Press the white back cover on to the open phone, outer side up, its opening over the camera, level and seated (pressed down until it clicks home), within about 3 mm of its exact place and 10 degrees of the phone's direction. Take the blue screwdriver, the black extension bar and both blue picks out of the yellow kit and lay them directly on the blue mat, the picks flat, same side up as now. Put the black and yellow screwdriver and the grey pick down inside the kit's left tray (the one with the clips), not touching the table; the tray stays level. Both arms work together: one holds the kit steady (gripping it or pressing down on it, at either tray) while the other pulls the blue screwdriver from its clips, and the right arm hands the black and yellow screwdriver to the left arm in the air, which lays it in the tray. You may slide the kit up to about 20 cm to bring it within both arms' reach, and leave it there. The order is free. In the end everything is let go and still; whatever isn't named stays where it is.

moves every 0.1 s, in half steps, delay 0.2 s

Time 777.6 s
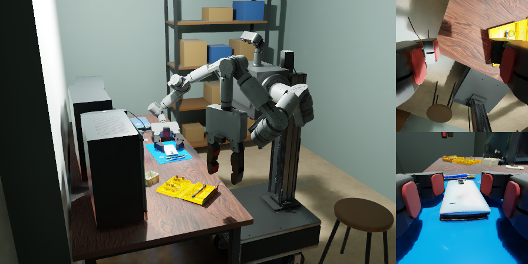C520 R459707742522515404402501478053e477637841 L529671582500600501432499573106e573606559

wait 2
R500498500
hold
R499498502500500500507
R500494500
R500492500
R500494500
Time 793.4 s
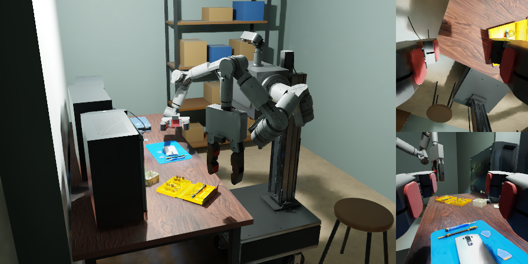C520 R465671737498479402400504501106e480628855 L529671582500600501432499573106e573606559

R417500563496558482500e523510530
R415532579506558479500e524506528
R422558590513554477500e524506528
R433578599520552475500e523504525
R451590603525548477500e519502522
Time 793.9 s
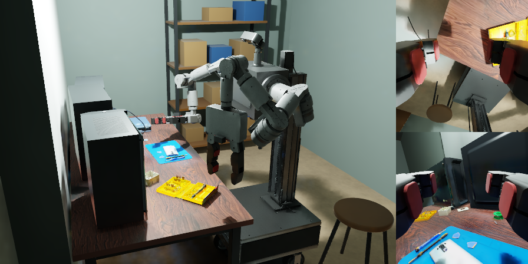C520 R446670752448479417415520549106e486631863 L529671582500600501432499573106e573606559

R471596600527540478500e518502520
R487592593525532477500e515498518
R499578578524524481500e512496515
R504558559518518485500e509496510
R505534534510510491500e504498506
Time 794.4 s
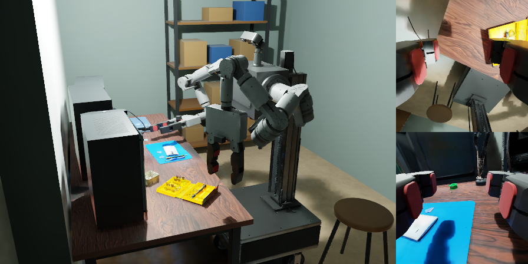C520 R436693777419508441444519580106e491631868 L529671582500600501432499573106e573606559

R501514513503504497500e501498503
R499502504
hold
hold
hold
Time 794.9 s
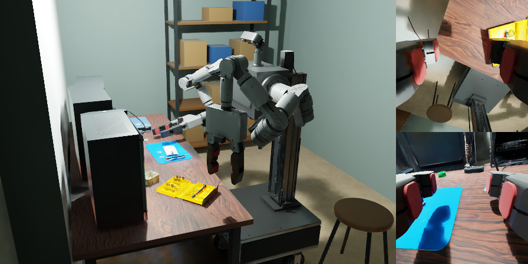C520 R438700784417517447450517585106e492631869 L529671582500600501432499573106e573606559

hold
R498500499
R498502499
R496502499
R496502499
R496504499
R495502496
R495502496
R496502499
R496504499
R496502499
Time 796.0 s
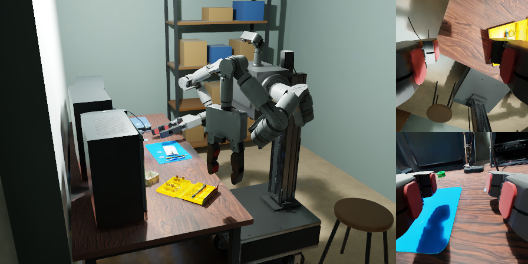C520 R437700783417517448450517585106e492631869 L529671582500600501432499573106e573606559

R497502497
R497502497
R496502499
R494502498
R494504498
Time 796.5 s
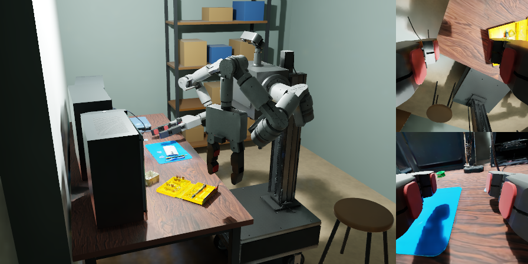C520 R436700783417517448450517585106e492631869 L529671582500600501432499573106e573606559

R496504499
R496502499
R495502496
R495502496
R496502499
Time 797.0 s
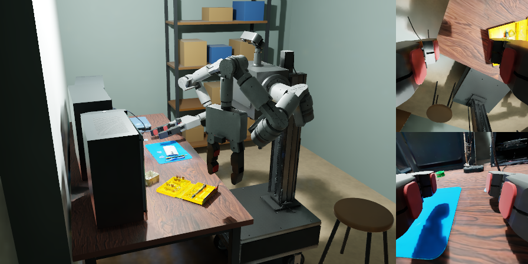C520 R435701782417517448450517585106e491631869 L529671582500600501432499573106e573606559

R496504499
R497504497
R497502497
R496502499
R496502499
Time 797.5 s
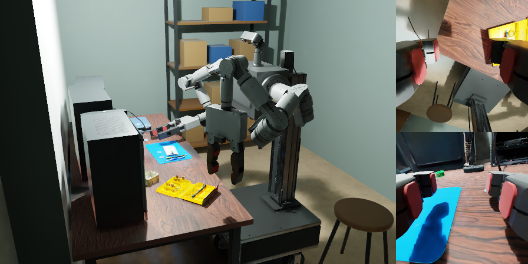C520 R434702782417517448450516585106e491632868 L529671582500600501432499573106e573606559

R494502498
R494502498
R496502499
R496504499
R495504496
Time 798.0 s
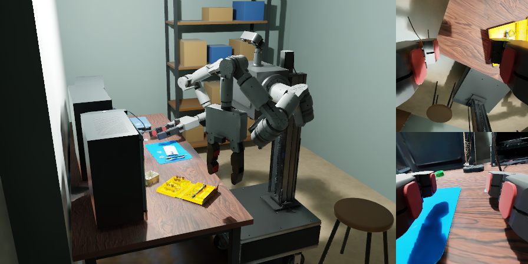C520 R433702782417517448450516585106e491631868 L529671582500600501432499573106e573606559

R495502496
R496502499
R496502499
R496502499
R496502499
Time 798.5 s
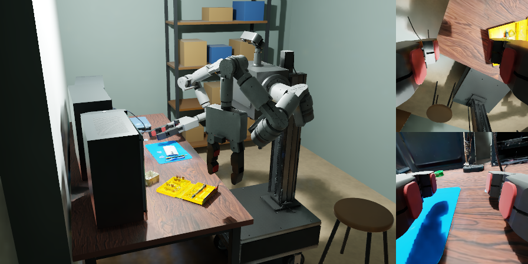C520 R432703781417517448450516585106e490632868 L529671582500600501432499573106e573606559

R497504497
R497504497
R494502498
R494502498
R496502499
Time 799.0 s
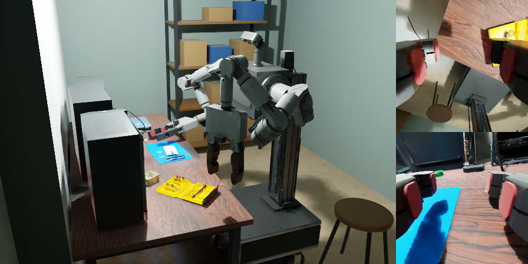C520 R431703781417517448450516585106e490632867 L529671582500600501432499573106e573606559

R497502497
R497502497
R494502498
R494504498
R496504499
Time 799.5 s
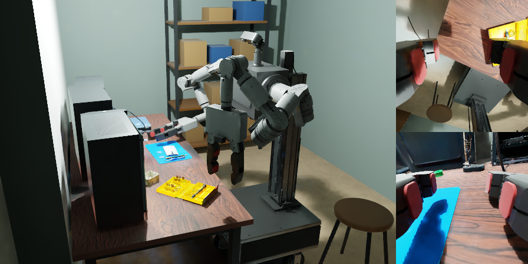C520 R430703780417517448450516585106e490632867 L529671582500600501432499573106e573606559

R497502497
R495502496
R496502499
R496502499
R497502497
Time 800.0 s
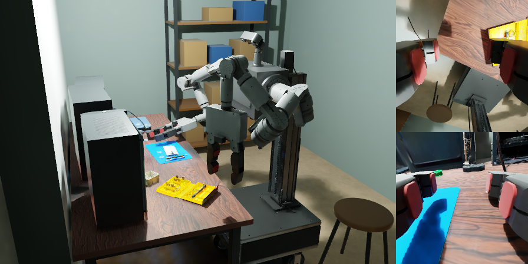C520 R429704780417517448450516585106e490632866 L529671582500600501432499573106e573606559

R497502497
R496504499
R494502498
R495502496
R497502497
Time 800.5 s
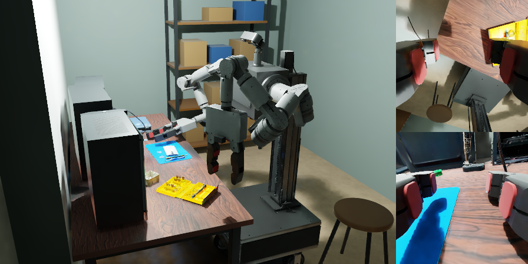C520 R428705779417517448450516585106e489632866 L529671582500600501432499573106e573606559

R496504499
R496502499
R497502497
R495502496
R496504499
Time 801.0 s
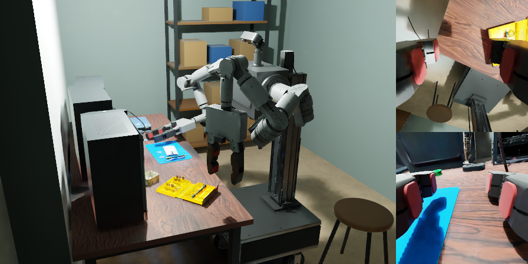C520 R427705779417517448450516585106e489632866 L529671582500600501432499573106e573606559

R496502499
R494502498
R495504496
R497502497
R498504499
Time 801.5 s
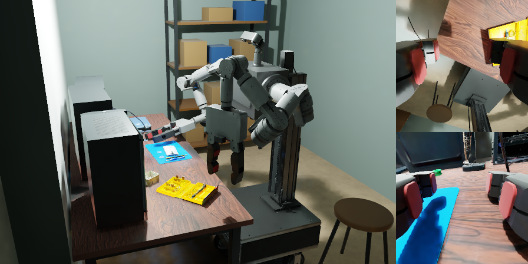C520 R426706778417517448450516585106e489633865 L529671582500600501432499573106e573606559

R499504502
R500504500
R499504497
R500504500
R500504500
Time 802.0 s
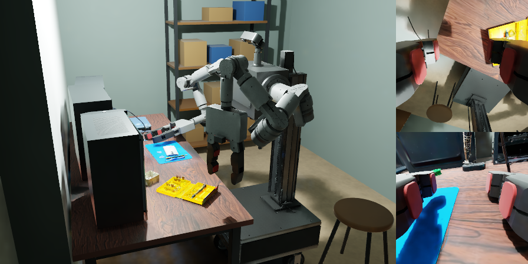C520 R425706778417517448450516585106e489633865 L529671582500600501432499573106e573606559

R500506500
R500506500
R500500500
R500500500
hold
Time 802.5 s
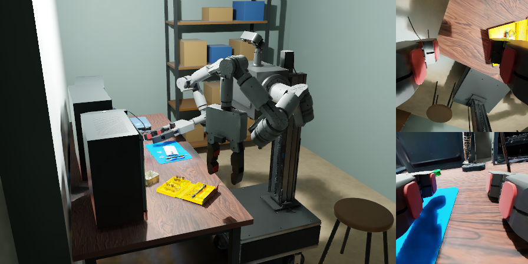C520 R425706778416516448450516585106e489634865 L529671582500600501432499573106e573606559

hold
R500502500
R500504500
R502504501
R506504502
R513504505
R518502504
R523502506
R527504508501498498500
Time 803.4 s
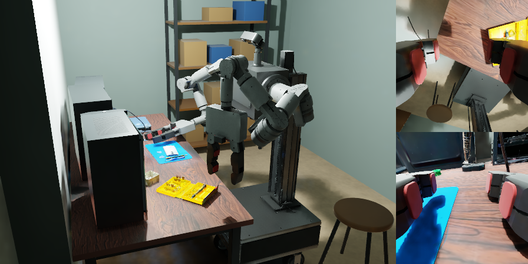C520 R426706778416516448450516585106e489635865 L529671582500600501432499573106e573606559

R527504508
R526502510
R527502508498498499500
R529504509498496499500
R529504509499494497500
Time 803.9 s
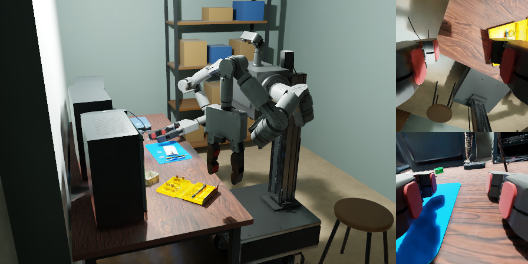C520 R433706780417516447449515585106e491636866 L529671582500600501432499573106e573606559

R529502509499494497500
R519502507
R517504506498494499500
R524504509498492499500
R519502507
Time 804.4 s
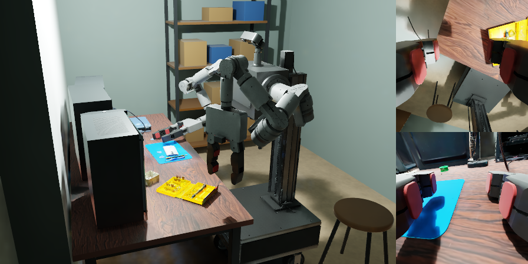C520 R439706782419516443445516582106e492636867 L529671582500600501432499573106e573606559

R519502505499494497500
R525504507499490497500
R521504508499492497500
R521502508499492497500
R526502510499490497500
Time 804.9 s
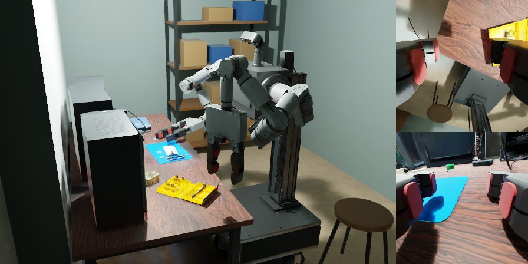C520 R444706784423516438439515578106e493634869 L529671582500600501432499573106e573606559

R521504508499492497500
R521504508499490497500
R526502510499488497500
R521502508499492497500
R521504506499492497500
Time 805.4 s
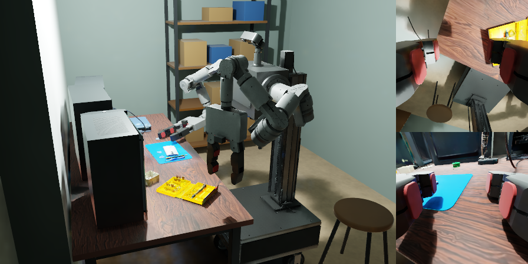C520 R450707786429516431433515572106e493631871 L529671582500600501432499573106e573606559

R524504509499490497500
R521502508499492497500
R521502506499492497500
R525504507499490497500
R521504506499494497500
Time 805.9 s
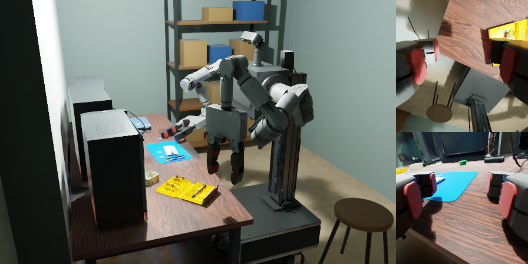C520 R455707789435516426427515567106e493630872 L529671582500600501432499573106e573606559

R521504506499494497500
R527504508499490497500
R521504508499492497500
R521504506500492496500
R527502508500490496500
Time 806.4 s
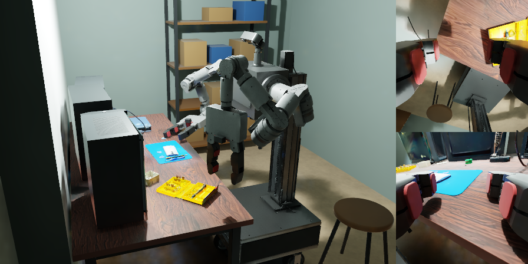C520 R460707791440516421422514561106e494630872 L529671582500600501432499573106e573606559

R521504506497492497500
R521504506497492497500
R527502508500490496500
R521504506500492496500
R521504506499490497500
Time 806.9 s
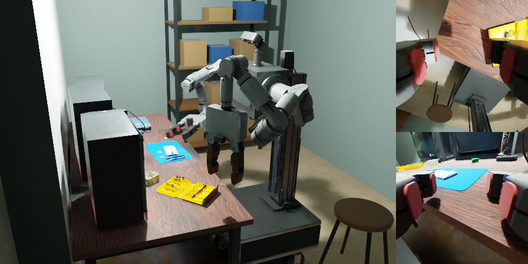C520 R465707793447516417418514555106e494630873 L529671582500600501432499573106e573606559

R528504506499488497500
R522504504500492496500
R520504503500492496500
R526504505500488496500
R518504504500492496500
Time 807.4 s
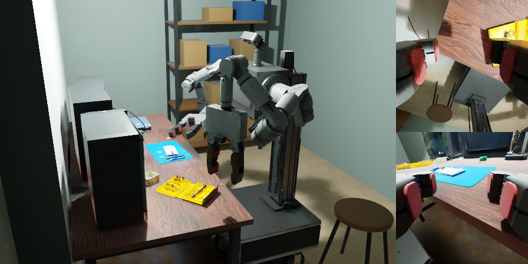C520 R471707794454516412413513548106e494629873 L529671582500600501432499573106e573606559

R518504503498492495500
R526504503498488495500
R529504502500486496500
R529504502500486496500
R529502498500486496500
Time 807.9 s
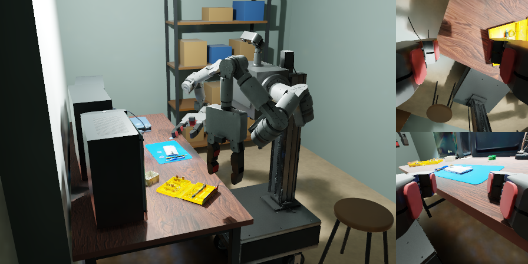C520 R476707795464516408409513539106e494630872 L529671582500600501432499573106e573606559

R529502496500486496500
R518504498500492496500
R516504497500492494500
R521504495500490494500
R517504496500492496500
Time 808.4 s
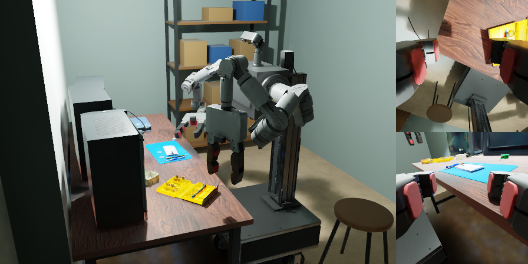C520 R482707795474516405405513528106e493630871 L529671582500600501432499573106e573606559

R515504495500492496500
R517504494500492496500
R517504494500492496500
R515504493500492496500
R514504492500494494500
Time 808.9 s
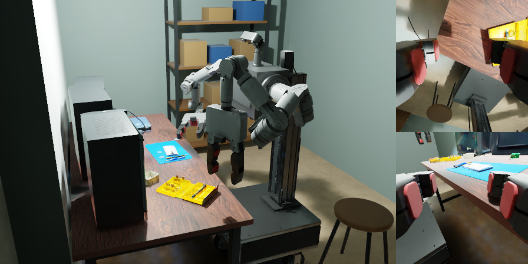C520 R485707793482516403403513521106e491630870 L529671582500600501432499573106e573606559

R513504494502496494500
R510504495501496496500
R508506495
R508506495500496496500
R508504495
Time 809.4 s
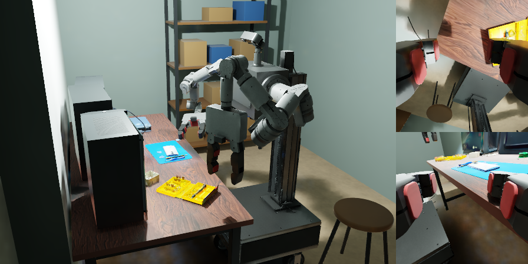C520 R488707792486516402402513516106e490630869 L529671582500600501432499573106e573606559

R508504496500498494500
R508504496
R508504496501498496500
R505506498
R505506498
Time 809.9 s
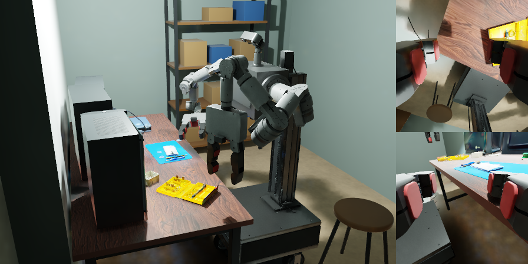C520 R489707790489516402402513513106e489630868 L529671582500600501432499573106e573606559

R505504498
R505504498500498494500
R506506496
R506504496
R505504498501498496500
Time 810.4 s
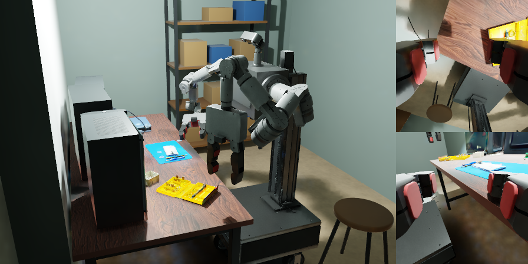C520 R490707789490516402402513512106e489629868 L529671582500600501432499573106e573606559

R506506496
R506506496
R505504498
R505504498500498496500
R505504498
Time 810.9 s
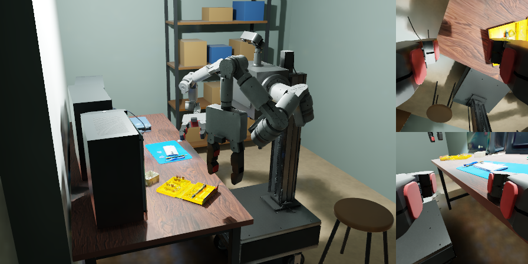C520 R491707788491516402401512511106e488629867 L529671582500600501432499573106e573606559

R504504500
R502504501
R502504501
R502504501
R502504501
R502504501
R502504501
R504502501
R504500501
R502500501
R500500500500500500500
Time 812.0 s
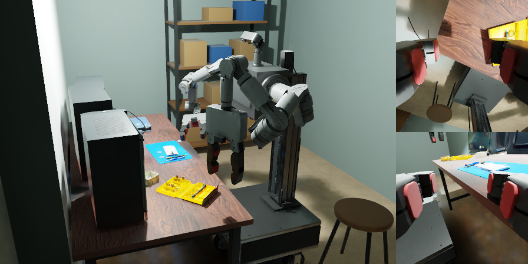C520 R491707788492516402401513510106e488629867 L529671582500600501432499573106e573606559

hold
hold
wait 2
R502504501
R509504499
R513502499
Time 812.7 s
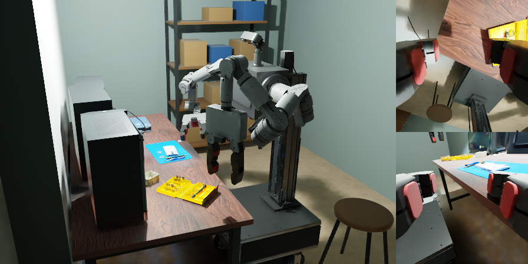C520 R491707788492516402401513510106e488629867 L529671582500600501432499573106e573606559

R513504500
R513502499
R513502499
R513504500
R511502500
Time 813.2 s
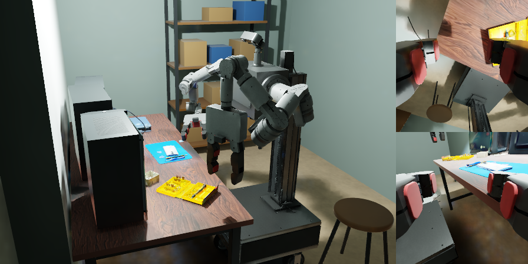C520 R494707788492516402401513510106e488630867 L529671582500600501432499573106e573606559

R511502500
R510504502
R508504501
R509502499
R509502499
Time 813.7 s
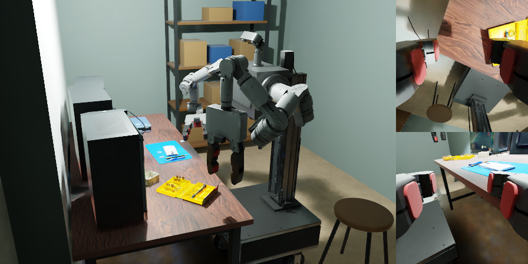C520 R496707788492516402401512510106e489630867 L529671582500600501432499573106e573606559

R508502501
R506504500
R504504500
R506502500
R506502500
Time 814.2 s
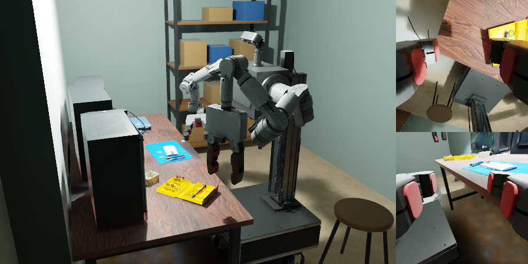C520 R497707787492516402401512510106e489630868 L529671582500600501432499573106e573606559

R506504500
R506504500
R506502500
R508502501
R508504501
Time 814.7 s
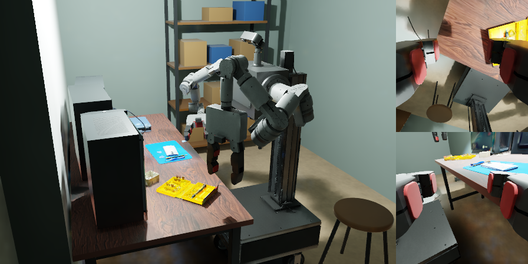C520 R498707787492516402401512510106e489631868 L529671582500600501432499573106e573606559

R506502500
R504502500
hold
hold
hold
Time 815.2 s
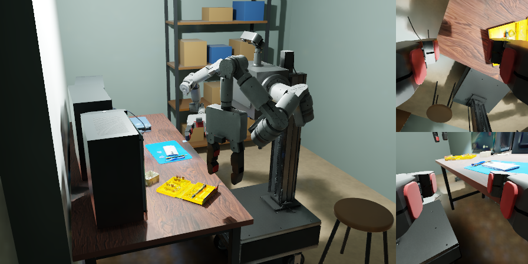C520 R500707787492516402401513510106e489631868 L529671582500600501432499573106e573606559

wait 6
R502500501502500494500
R502496501503500491500
R498490499502500494500
R496488499
R492492499
R490496498
R492500499
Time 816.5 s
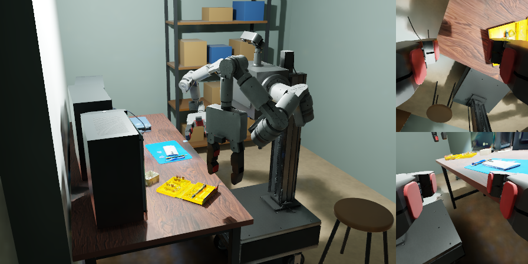C520 R499705787493518402402517510106e488627868 L529671582500600501432499573106e573606559

R494500498
R494498498
R494500500
R494500498
R496500499
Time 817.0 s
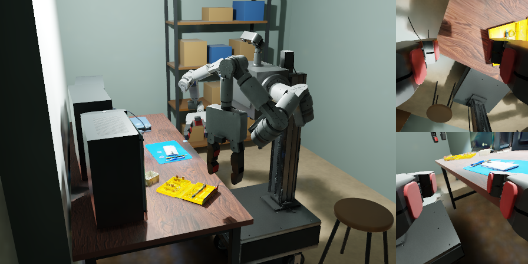C520 R498705787493518402402517510106e487626868 L529671582500600501432499573106e573606559

R496500499
R496500499
R496502499
R496502499
R498502499
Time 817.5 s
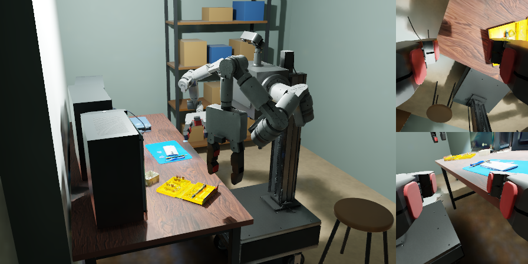C520 R497705787493518402402517510106e487625868 L529671582500600501432499573106e573606559

R496502499
R496502499
R496502499
R496502499
R496502500
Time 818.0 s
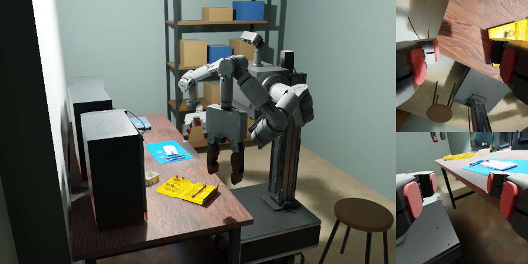C520 R496705787494518402402518510106e487626867 L529671582500600501432499573106e573606559

hold
hold
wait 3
R500502500
R498504499
R499504497
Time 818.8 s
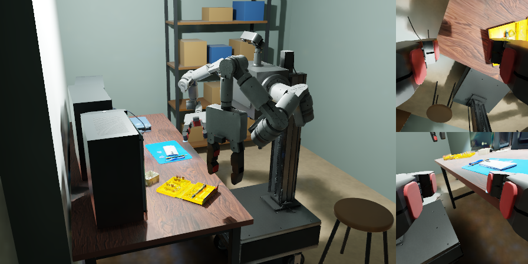C520 R496706787494518402402517509106e486626867 L529671582500600501432499573106e573606559

hold
R500504500
R499506502
R500500500
R500500500
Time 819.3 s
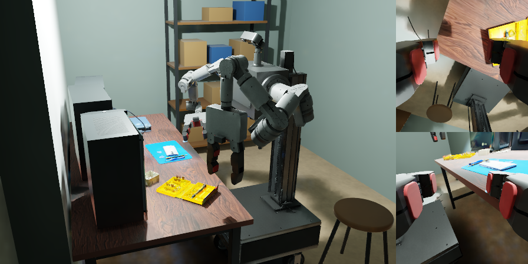C520 R495706786494518402402517509106e487627867 L529671582500600501432499573106e573606559

R499504502
hold
hold
R500502500
R502502501
R504502501
R506502502
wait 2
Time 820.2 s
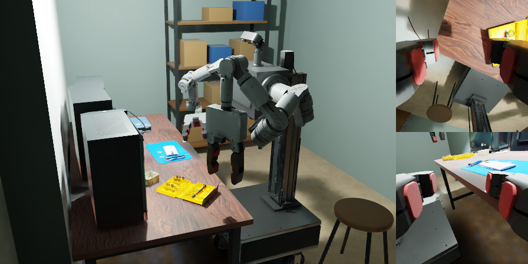C520 R495706786493517402402516510106e487627867 L529671582500600501432499573106e573606559

R504500501
R506502502
R504502501
hold
hold
hold
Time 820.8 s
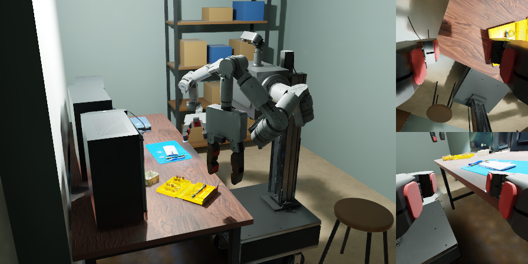C520 R495706786493517402402516510106e487628867 L529671582500600501432499573106e573606559

hold
R504502501
R503502503
R503500503
R506500502
R506502502
R504502501
R506500502
R506500502
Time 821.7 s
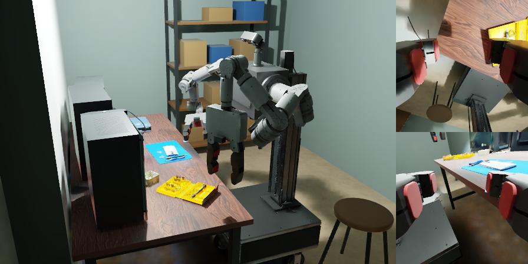C520 R496706787493517402402516510106e487628867 L529671582500600501432499573106e573606559

hold
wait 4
R502500501
R502496501
R502494501
R502490501
